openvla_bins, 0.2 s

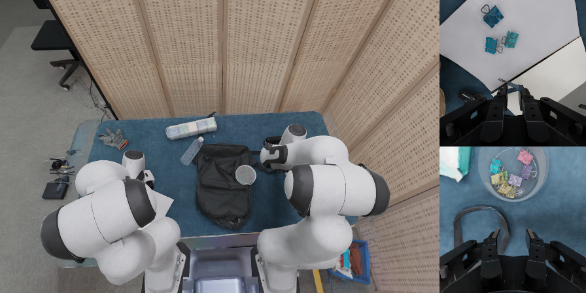R 305 102 1177, 1 51 86, 6 86 -51, 37. L -416 273 1086, -26 74 61, 53 64 -55, 16. Camera 1160, 0 -51 -86

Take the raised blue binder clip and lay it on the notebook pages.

128 128 128 128 128 128 112 127 134 139 128 127 129 0
